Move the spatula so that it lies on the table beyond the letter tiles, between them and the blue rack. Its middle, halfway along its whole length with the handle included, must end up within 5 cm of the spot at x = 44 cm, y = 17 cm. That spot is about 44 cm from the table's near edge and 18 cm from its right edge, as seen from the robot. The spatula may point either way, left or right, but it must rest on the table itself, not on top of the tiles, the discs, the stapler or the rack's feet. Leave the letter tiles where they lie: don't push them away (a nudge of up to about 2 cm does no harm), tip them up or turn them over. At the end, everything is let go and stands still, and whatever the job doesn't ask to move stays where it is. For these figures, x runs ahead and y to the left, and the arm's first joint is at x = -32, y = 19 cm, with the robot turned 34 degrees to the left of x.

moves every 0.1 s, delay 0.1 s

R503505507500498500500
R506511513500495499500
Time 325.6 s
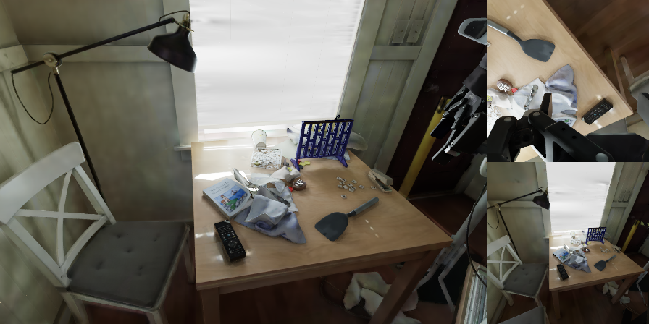C533 R593559347488597521452513413088e701517271

R511522527500491498495
R515530539501487498495
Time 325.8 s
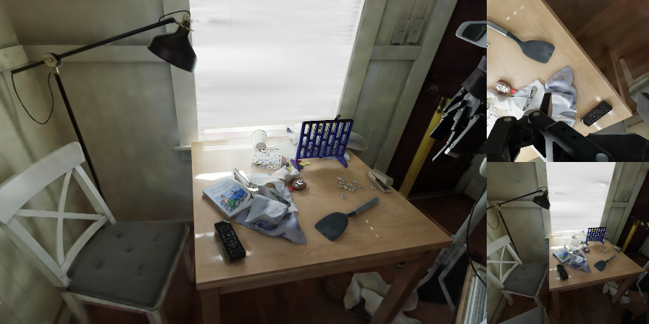C533 R594561349489597520455513412087e701517272

R520541552501482497491
R523549559501479497495
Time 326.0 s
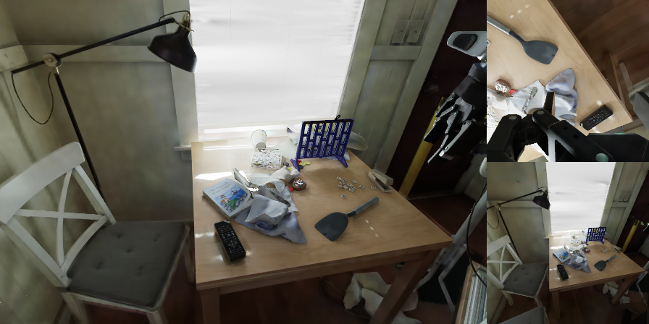C533 R597566355489598519461514409082e702516274

R525554563502477496491
R525555564502477496500
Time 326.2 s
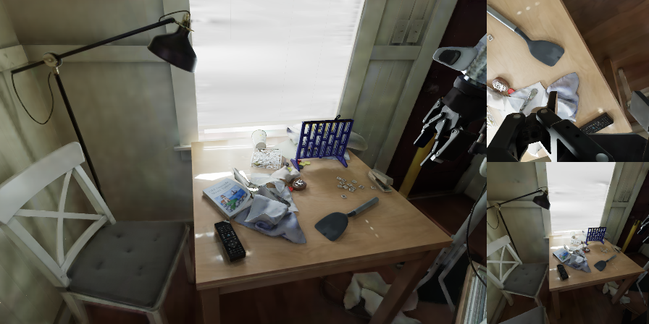C533 R601574364489598518471514405077e702515277

R525556564502476496491
R525556564502476496500
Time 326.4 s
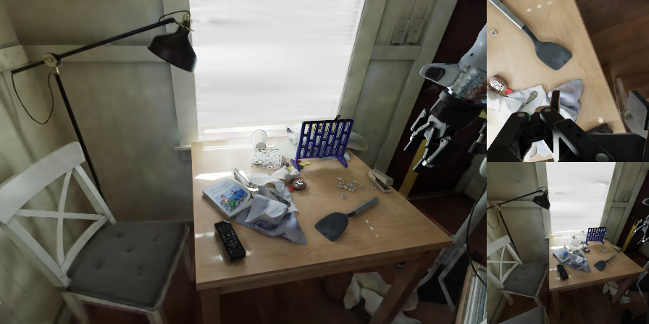C533 R605582373488598517483515403072e700512280

R525556564502476495491
R525557564502476495500
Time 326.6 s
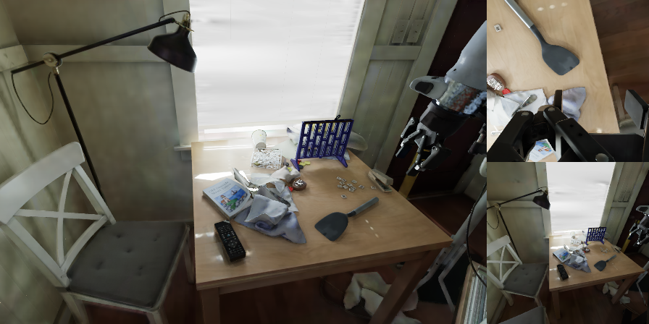C533 R609591382488598516495515401067e698509285

R525558565502477495491
R525559565502477494500
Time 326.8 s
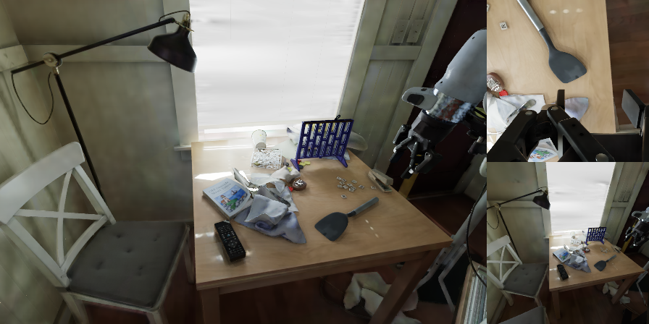C533 R613599391488598515506515401062e694506291

R524560565502476494491
R523560566502476493500
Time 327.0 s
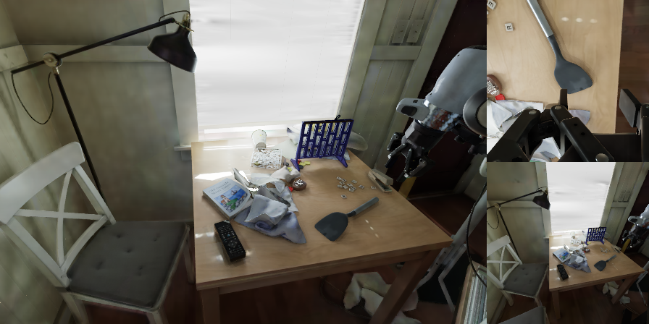C533 R617609398487598513517515403057e689502299

R522560568502476493500
R522561569502476492500
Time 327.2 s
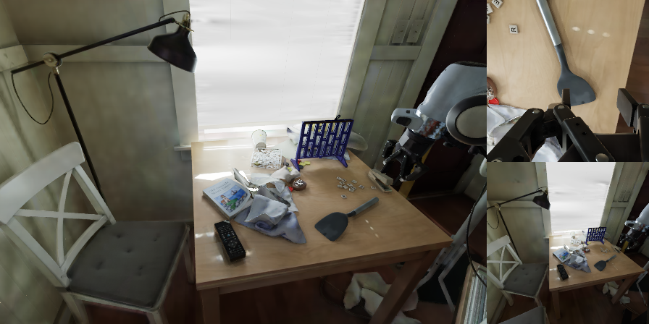C533 R620618406488599512529515406053e682500308

R519556564503479493500
R518550560504481492500
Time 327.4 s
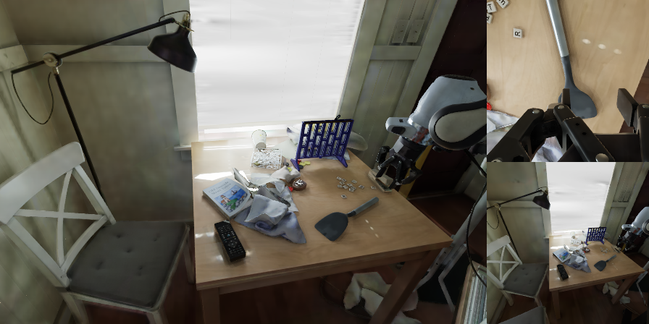C533 R623627413486599509539514409053e672498317

R515539551505485492500
R513530544505487492500
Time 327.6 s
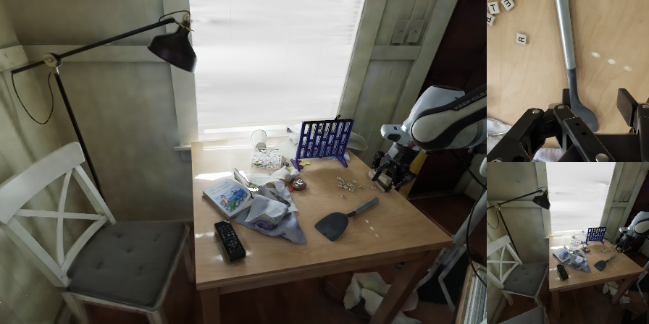C533 R625634419486599509546514412053e660498324

R511520535505490492500
R508514527504492494500
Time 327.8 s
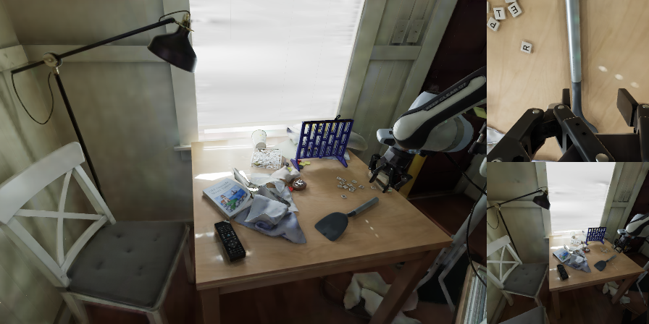C533 R627638423490599510551514415053e648500328

R504507519503495496500
R502501514502497499500
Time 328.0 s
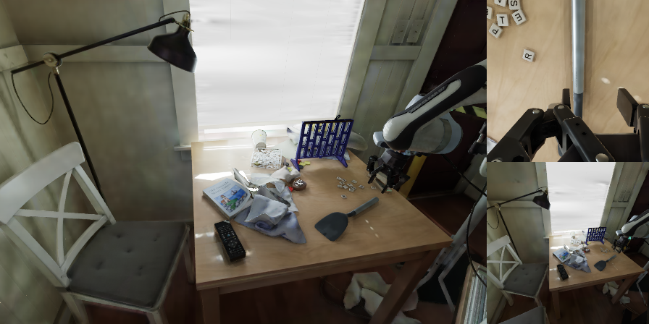C533 R628640425493599510554512417053e642501330

R501497511
R500496509
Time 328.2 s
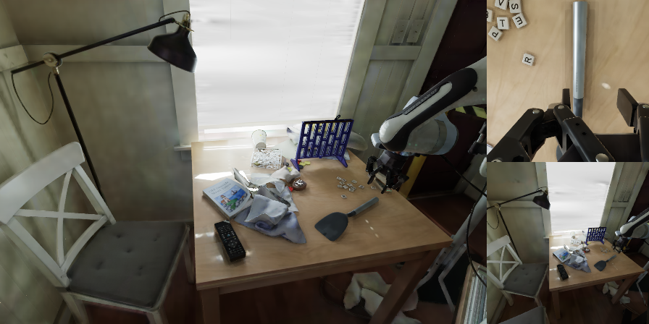C533 R628641426494599510555512417053e640502330

R499495508
R498496507
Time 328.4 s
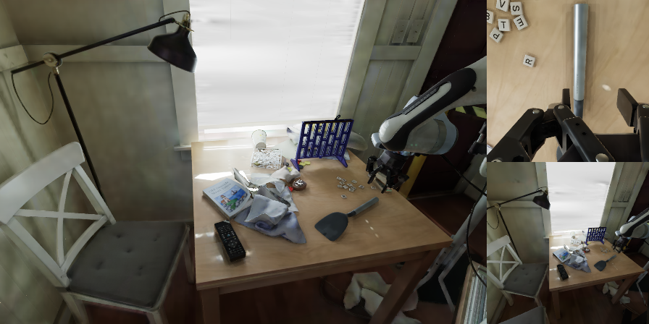C533 R629641426493599511555512417053e640502331

R498496506
R498498503
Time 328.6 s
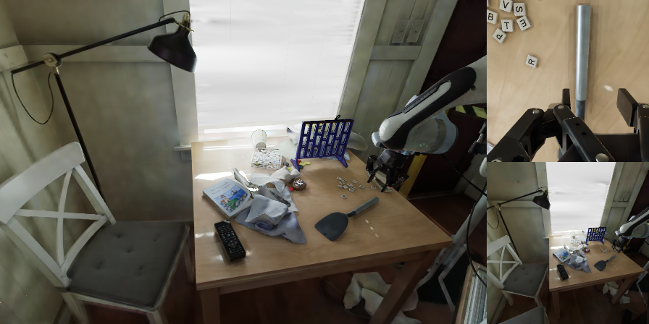C533 R628640428493599511555514418053e640502331

R499499501
hold
